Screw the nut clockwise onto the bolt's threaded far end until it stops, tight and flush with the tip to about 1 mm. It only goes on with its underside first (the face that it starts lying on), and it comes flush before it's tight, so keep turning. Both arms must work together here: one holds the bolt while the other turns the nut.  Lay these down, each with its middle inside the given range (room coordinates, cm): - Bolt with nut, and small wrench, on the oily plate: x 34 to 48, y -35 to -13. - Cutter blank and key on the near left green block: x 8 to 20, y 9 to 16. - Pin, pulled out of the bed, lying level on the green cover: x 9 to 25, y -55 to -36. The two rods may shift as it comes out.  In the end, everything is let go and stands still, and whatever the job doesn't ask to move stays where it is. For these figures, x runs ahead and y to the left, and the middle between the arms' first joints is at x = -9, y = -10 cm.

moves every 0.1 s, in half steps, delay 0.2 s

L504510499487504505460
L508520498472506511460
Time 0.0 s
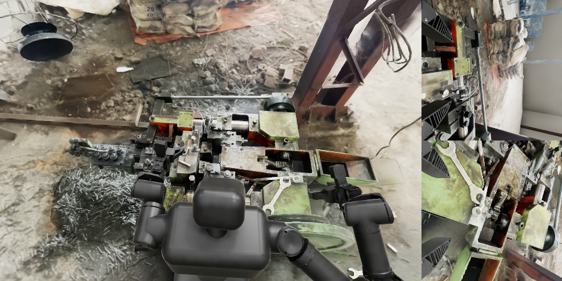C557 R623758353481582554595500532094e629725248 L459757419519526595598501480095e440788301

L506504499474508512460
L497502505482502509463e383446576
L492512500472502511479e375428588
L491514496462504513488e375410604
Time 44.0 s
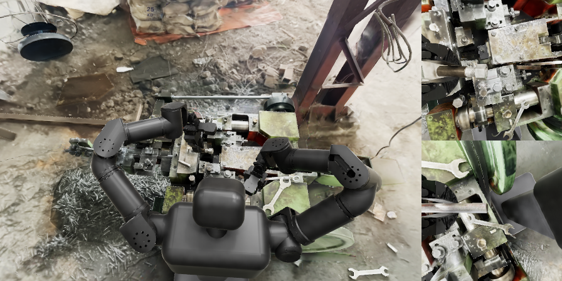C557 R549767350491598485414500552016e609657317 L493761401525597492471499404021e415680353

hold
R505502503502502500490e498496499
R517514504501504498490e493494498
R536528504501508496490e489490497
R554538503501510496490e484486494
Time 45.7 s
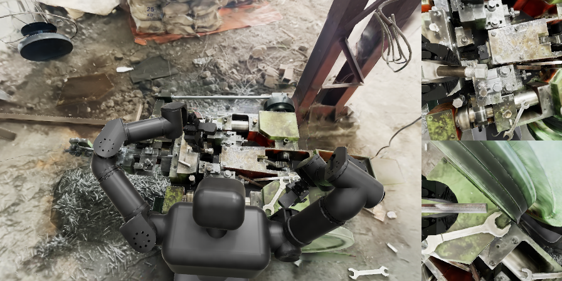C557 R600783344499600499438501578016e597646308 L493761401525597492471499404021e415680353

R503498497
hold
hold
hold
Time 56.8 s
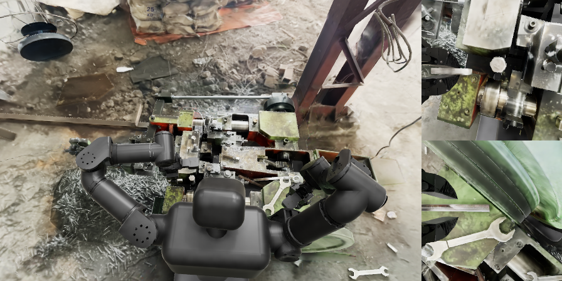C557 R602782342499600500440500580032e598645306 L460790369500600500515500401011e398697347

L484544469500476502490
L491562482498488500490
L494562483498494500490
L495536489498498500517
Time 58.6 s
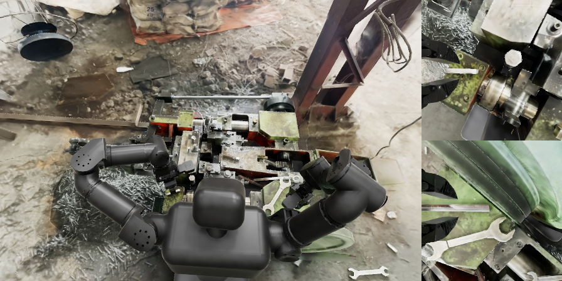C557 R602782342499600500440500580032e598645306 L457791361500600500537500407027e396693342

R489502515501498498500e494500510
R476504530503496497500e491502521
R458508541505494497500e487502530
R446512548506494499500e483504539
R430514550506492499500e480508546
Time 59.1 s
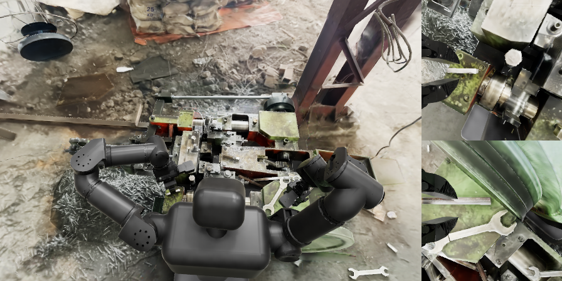C557 R599783347501600503439499579032e596646309 L457791360500600500536499407027e396693342

R418516551506492499500e477510549
R401518542504490499500e474512554
R393522532502490500500e470516557
R385524518500490502500e470518557
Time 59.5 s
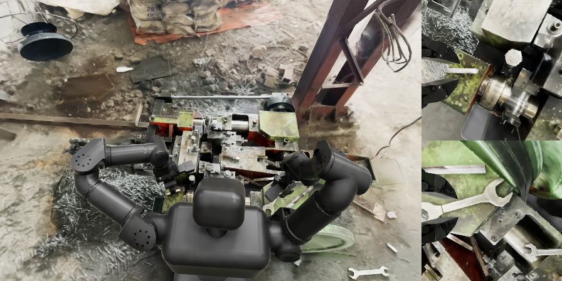C557 R585785358503600508436496577032e592647317 L457791360500600500536499407027e396693342

R381524502499490502500e468520555
R381522485497490503500e467522551
R384520472497490503500e469524549
R392516460494492501500e470524544
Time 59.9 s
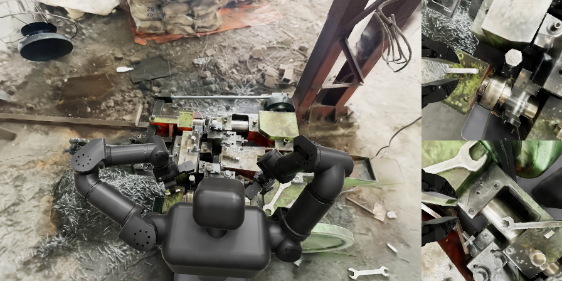C557 R563789362502600509433495574032e586651328 L457791360500600500536499407027e396693342

R399512450492492502500e471524540
R413508445492492502500e475524535
R426504442492492502500e478522530
R437502445492492502500e481520525
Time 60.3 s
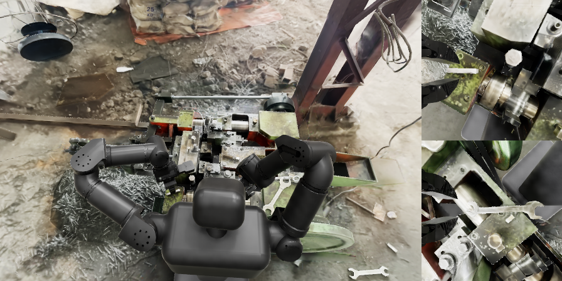C557 R542792355501600505430497572032e579655336 L457791360500600500536499407027e396693342

R452500454494494501500e484516520
R467498465496496501500e489512515
R480498478e494508508
R491500490e497504505
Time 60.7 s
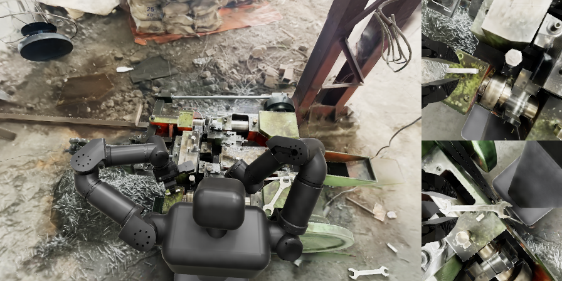C557 R531792345500600501428499569032e576658341 L457791360500600500536499407027e396693342

R499500494
R500500498
hold
hold
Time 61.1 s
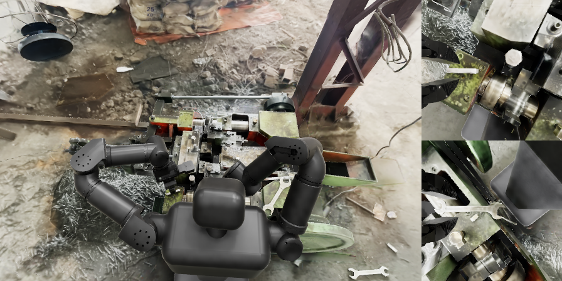C557 R530792343500600500427500569032e575659342 L457791360500600500536499407027e396693342

hold
R498512499
R498524499
R499530496e509546539
R500532498e519554543
R494532493
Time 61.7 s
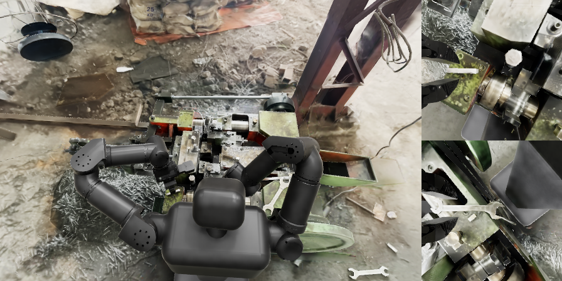C557 R530795343500600501427499568032e574662344 L457791360500600500536499407027e396693342

R495530497
R498530499e507546529
R500530498e516554531
R496518493496498501467
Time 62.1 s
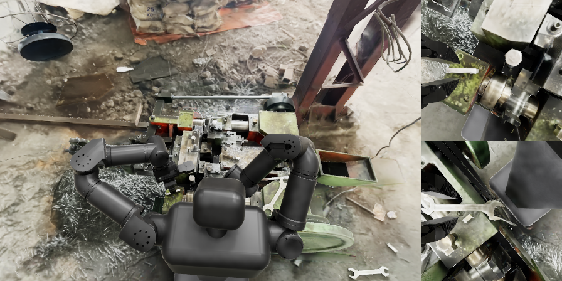C557 R529801343500600501427499568032e575670351 L457791360500600500536499407027e396693342

R497506497498498500467
R499500502500500500477
R500498500500500500487
R500498500500500500487
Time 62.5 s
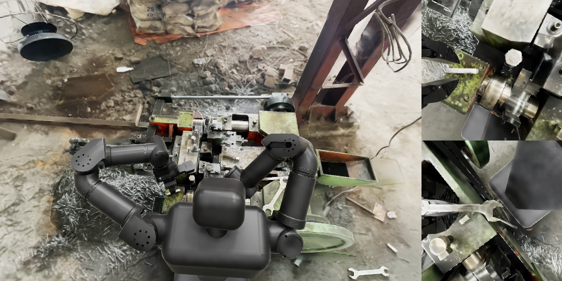C557 R529803342500600500426500568013e578675353 L457791360500600500536499407027e396693342

R500498500500500500487
R520472507
R540444519
R550432529
R550434529e584454430
R550434527e581462425
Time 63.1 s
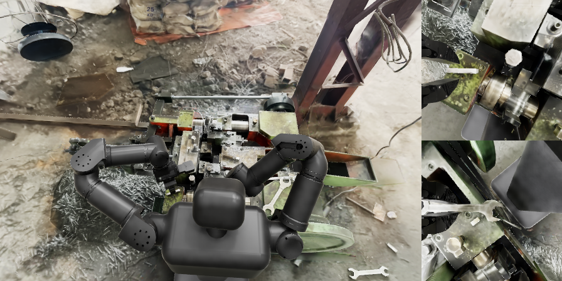C557 R534796345500600499426500567013e586669347 L457791360500600500536499407027e396693342

R549434525
R529460518
R510488508
hold
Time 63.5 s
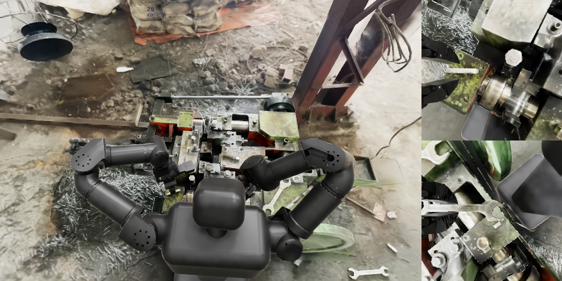C557 R543784350500600500426500567013e600662334 L457791360500600500536499407027e396693342

hold
hold
R503498512500506500490
R506496523500510500490
R507496529500510500490
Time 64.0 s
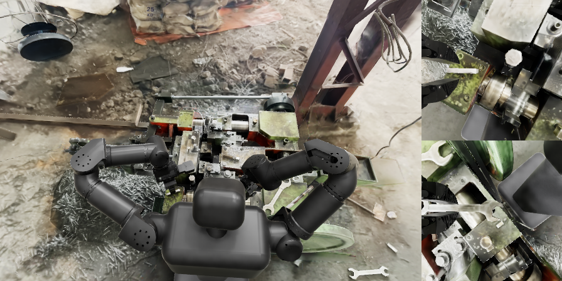C557 R543783351500600500427500568013e602662332 L457791360500600500536499407027e396693342

R507496529500510500490
R505498530500510500490
R505498530500512500490
R507498527500512500490
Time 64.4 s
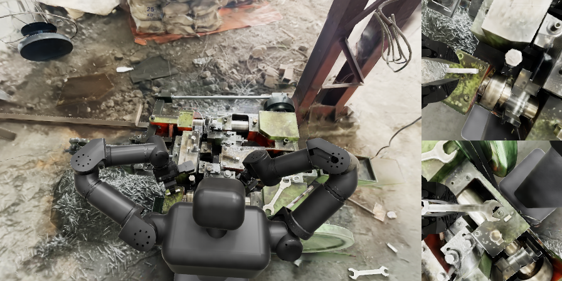C557 R545782356500600500431500573013e603662332 L457791360500600500536499407027e396693342

R505498519500508500490
R505498519500508500490
R506498525498510500490
R508498531500510500490
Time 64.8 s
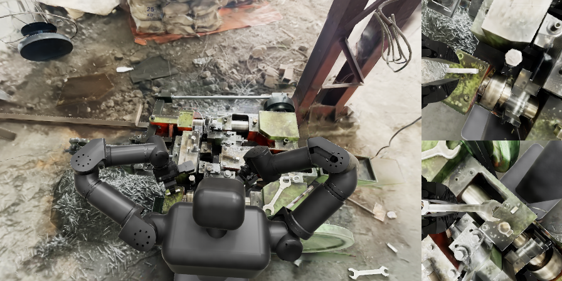C557 R546781361500600501436500577013e603663333 L457791360500600500536499407027e396693342

R507498529500510500490
R507498527500510500490
R507498529500510500490
R509500529498512500490
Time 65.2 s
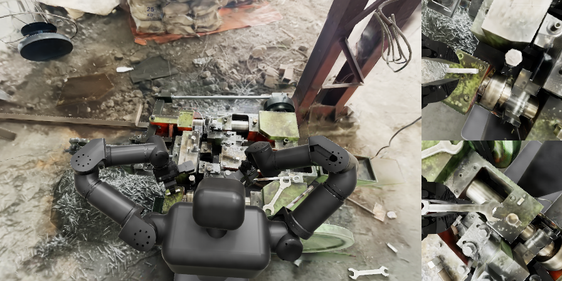C557 R547780367500600500442499581013e603664333 L457791360500600500536499407027e396693342

R505500519498508500490
R505500519500508500490
R506500523500510500490
R507500529500510500490
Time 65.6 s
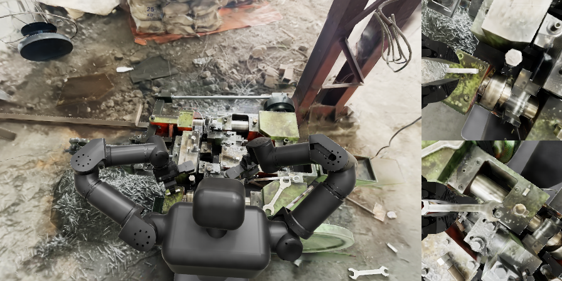C557 R548780372500600500447500585013e603665335 L457791360500600500536499407027e396693342

R505500528500510498490
R505500528500510498490
R505498530500510500490
R505498530500512500490
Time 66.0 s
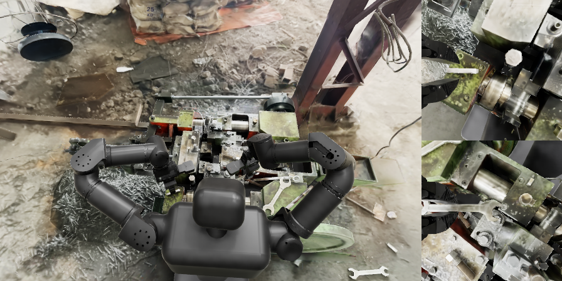C557 R549780377500600500453500588013e602666336 L457791360500600500536499407027e396693342

R505500530500512500490
R505500530500510500490
R505500530500510500490
R505500530500510500490
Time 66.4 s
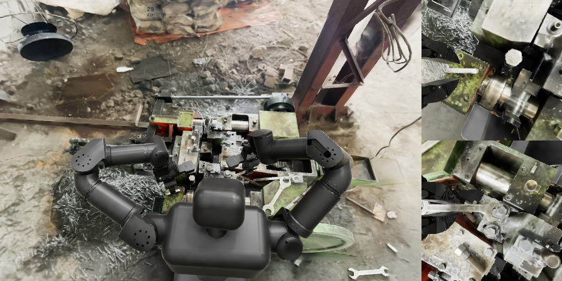C557 R551780383500600500460500592013e601667338 L457791360500600500536499407027e396693342

R505500528500510500490
R505500530500512500490
R505500530500510500490
R505502530500510500490
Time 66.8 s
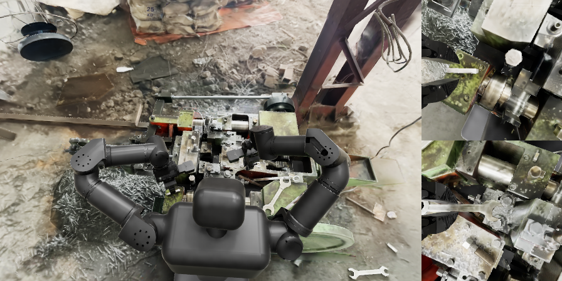C557 R552780389500600500467500594013e600668340 L457791360500600500536499407027e396693342

R505504528500512500490
R505504528500512500490
R503502530500512500490
R503504530500512500490
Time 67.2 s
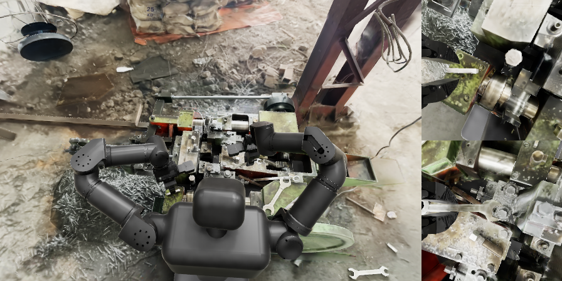C557 R553780395500600500475500597013e599670342 L457791360500600500536499407027e396693342

R503504530500512500490
R502502516500508500490
R502504516500506500490
R503508522500506500490
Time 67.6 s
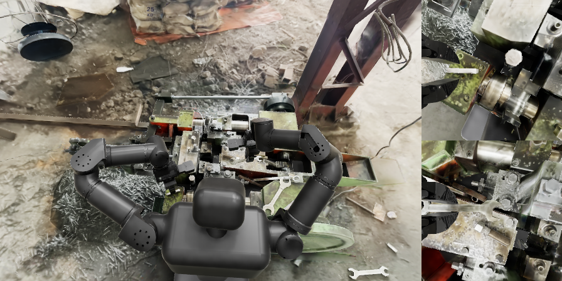C557 R554781400500600500483500598013e597672345 L457791360500600500536499407027e396693342

R505510528500508500490
R505510528500508500490
R505510528500508500490
R502510526500508500490
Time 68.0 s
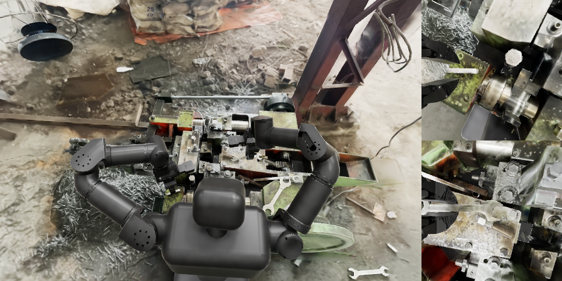C557 R555782405500600500487500599013e596674347 L457791360500600500536499407027e396693342

R502510526500508500490
R502508518
R502512516500506500490
R503516520498508500490
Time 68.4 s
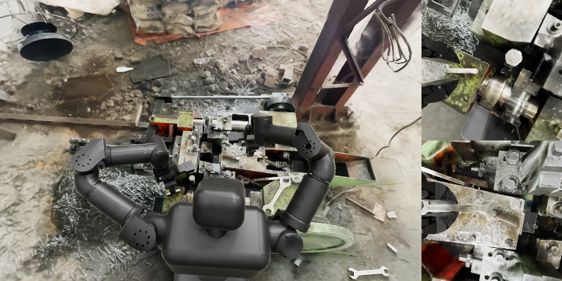C557 R556784410500600500493500600013e594677349 L457791360500600500536499407027e396693342

R503518522500510502490
R501518522500510502490
R501520522500508500490
R502520524500508500490
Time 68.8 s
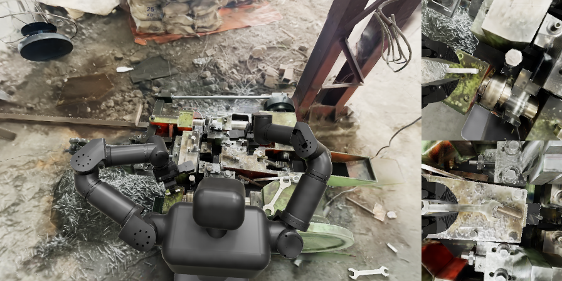C557 R558787414500600500499500600013e593680352 L457791360500600500536499407027e396693342

R503520522500510500490
R502512516500506500490
R498518511
R498524507
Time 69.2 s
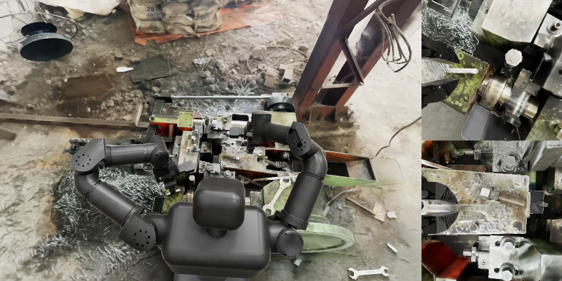C557 R558791418500600500504500600013e591684354 L457791360500600500536499407027e396693342

R499530506500502500490
R500530508
R499530506
R499530506
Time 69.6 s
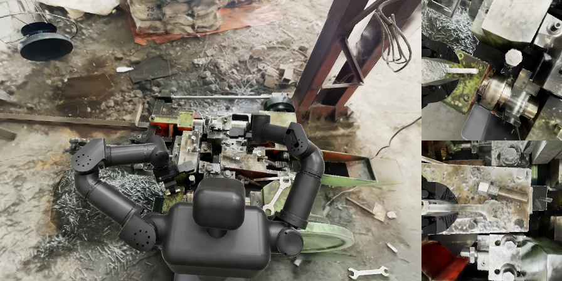C557 R559795420500600500506500600013e590687356 L457791360500600500536499407027e396693342

R502530508
R501520506
R500508502500502500515e505516503
R499502502500502500515e506510501
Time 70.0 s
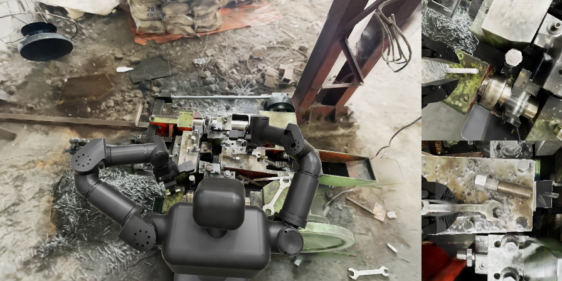C557 R559801421500600500506500600013e589691358 L457791360500600500536499407027e396693342

R496502499498500500513
R498502499500500500505
hold
hold
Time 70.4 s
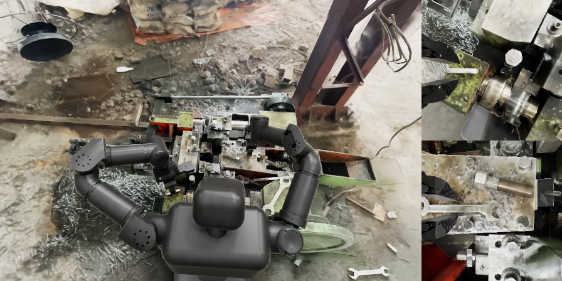C557 R559801421500600500506500600026e589693358 L457791360500600500536499407027e396693342

hold
hold
R500450500
R500402500
R498374507502500501519
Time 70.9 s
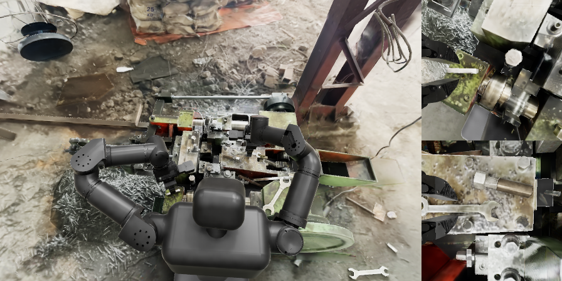C557 R559800421500600500507500600027e589691357 L457791360500600500536499407027e396693342

R499376502502500500519
R500428502502500500514
R499476502502498500505
R501504496
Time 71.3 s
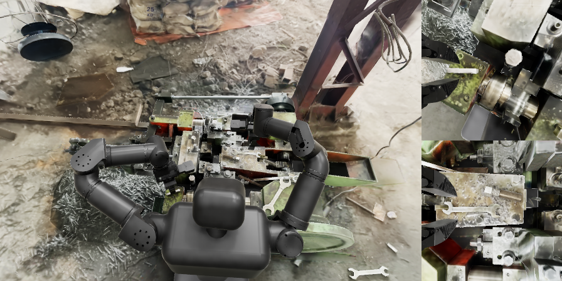C557 R559778421500600500507500600042e591680353 L457791360500600500536499407027e396693342

hold
hold
L529500491500486502500
L557500482500472502500
L542502488500478502500
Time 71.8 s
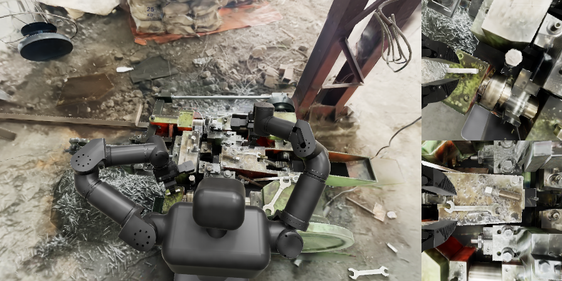C557 R559777421500600501506499600045e591679352 L459791360501600500538499408027e396693343

L540504488500478500500
L557502482500472500500
L545504483500478502500
L545504481500478502500
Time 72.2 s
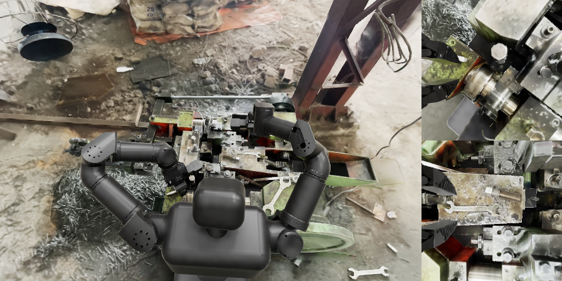C557 R559777421500600500506500600045e591679352 L470791357501600500556500417027e404688348

L560504477498470500500
L543504481498480500500
L543504481500480500500e538486520
L558502478500470500500e549488525
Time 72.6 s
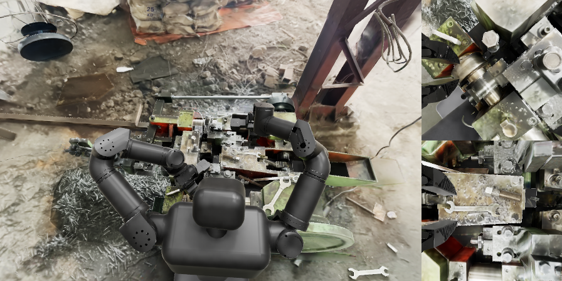C557 R559777421500600500506500600045e591679352 L480791353500600500570500429027e412685353

L541502482500480502500
L545504481500480500500
L560504477498470500500
L544502479498482500500
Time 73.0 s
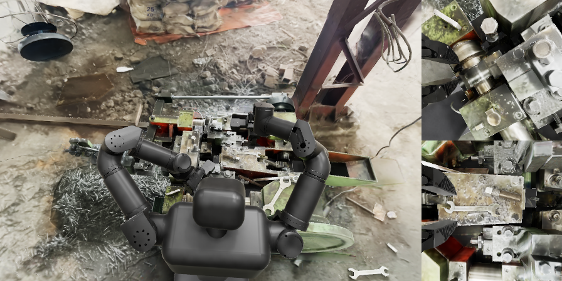C557 R559777421500600500506500600045e591679352 L490791350500600501582500443027e419684357

L545502481500480500500
L558502478500468500500e531562536
L567504471500470498500e527606545
L568506465495474497500
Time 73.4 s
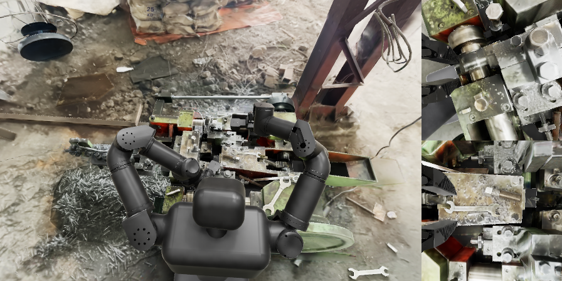C557 R559777421500600500506500600045e591679352 L500791348499600501592501460027e428687362

L558504469495480497500
L538500480498488499500e526560514
L530500487498488499500e521556511
L530502487498488499500
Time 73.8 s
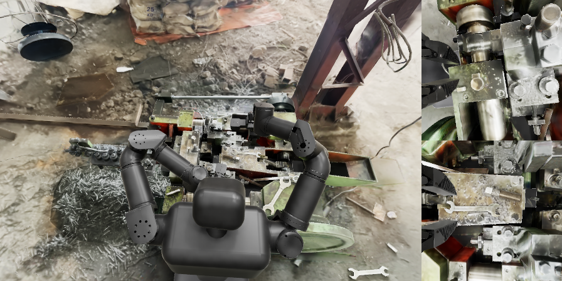C557 R559777421500600500506500600045e591679352 L511792343499600501597501477027e435702369

L528502489500490498500
L522502490500492500500e520544505
L517502492500492500500e513552503
L520504489498492499500
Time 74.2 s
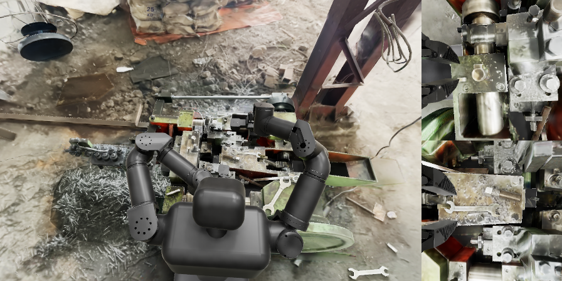C557 R559777421500600500506500600045e591679352 L516792342500600501599500485027e439709370

L518500491498494499500
L517500494500494500500
L513502495500494500500e515526501
L507502496e506524499
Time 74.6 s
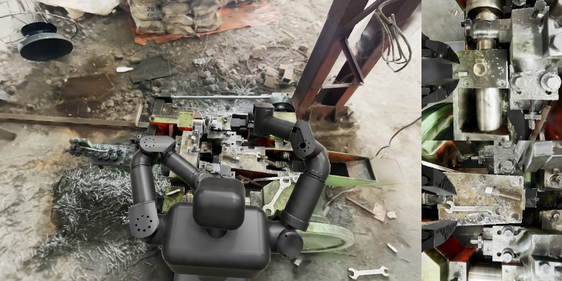C557 R559777421500600500506500600045e591679352 L519792340500600500600500490027e442716371

L503502497
hold
hold
hold
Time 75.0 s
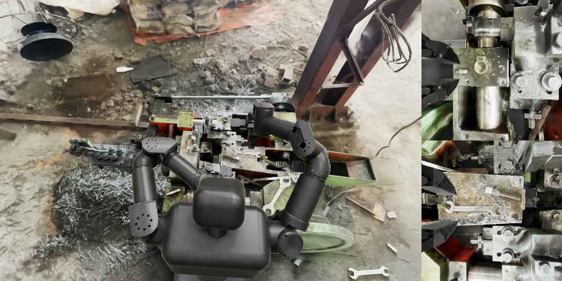C557 R559777421500600500506500600045e591679352 L520792340500600500600500492027e444719371

L502530500500498500500
L502560500500494500500
L499572496499494502500
L499550496
L500520498498500500473
L500504498500500500473e498510499
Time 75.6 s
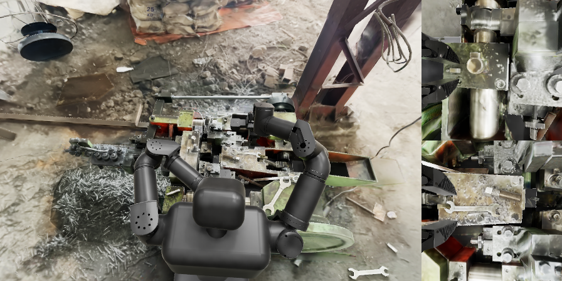C557 R559777421500600500506500600045e591679352 L521802340500600500600500495027e445723371

L500502500500500500481
L501500498500500500493
L501500498500500500493
L500500498500500500493
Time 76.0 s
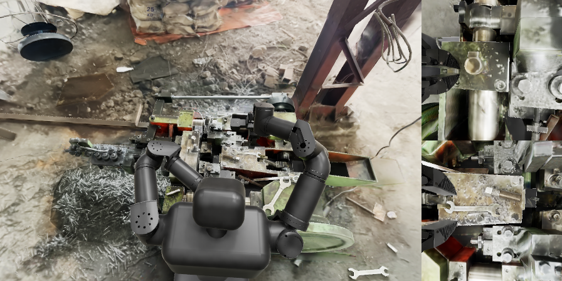C557 R559777421500600500506500600045e591679352 L521804340500600500600500495008e445724370

L500452498
L500402498
L508424506
L506474507
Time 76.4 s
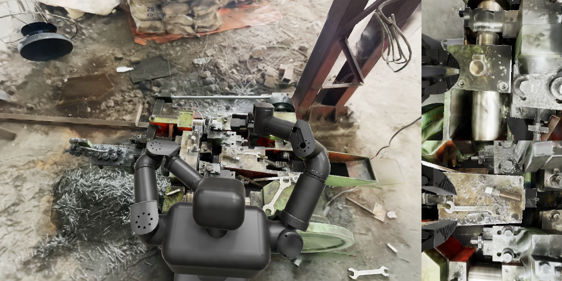C557 R559777421500600500506500600045e591679352 L520798339499600499600501495008e445723370

hold
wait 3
L470500503500506500493
L440502506500514500493
L428502509500516500493
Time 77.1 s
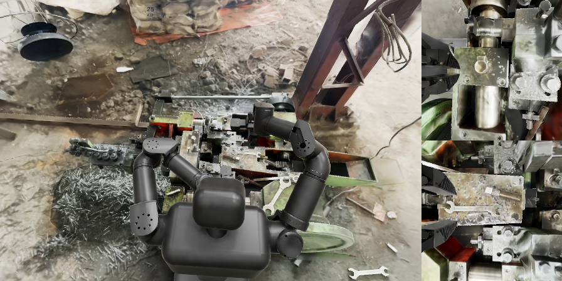C557 R559777421500600500506500600045e591679352 L520792340500600500600500494008e442720370

L452500505500510500493
L452500505500510500493
L438502507502516500493
L426502510502516500493e417460464
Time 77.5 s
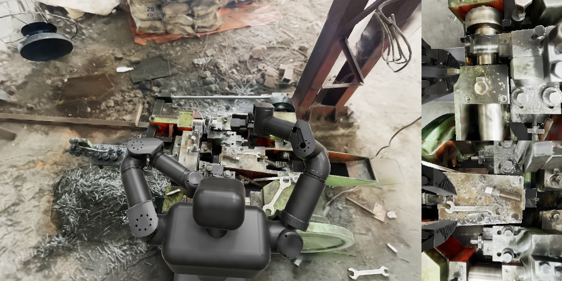C557 R559777421500600500506500600045e591679352 L508792341500600499599500485008e428717367

L452502505500510500493e449464475
L449500508500510502493
L438502507500516500493
L428502509500516500493
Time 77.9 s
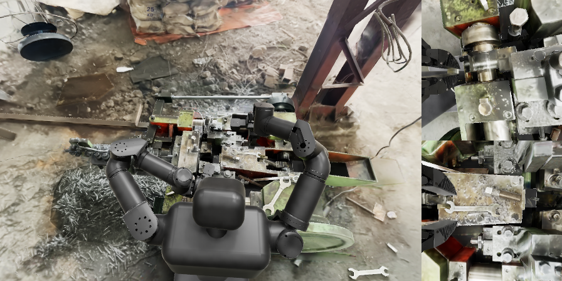C557 R559777421500600500506500600045e591679352 L496792342500600500597500475008e415711361

L450502506500510500493e454474464
L452502507502510500493e460472462
L436500509502516501493
L426502510500518502493
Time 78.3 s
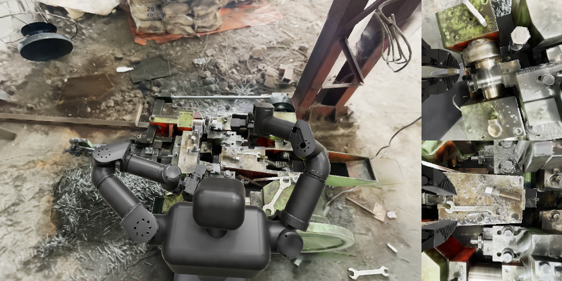C557 R559777421500600500506500600045e591679352 L485793343500600499594499465008e402708352

L451502510500512500493
L453502509500508500493
L439504511502512500493
L429506513502512500493e457500432
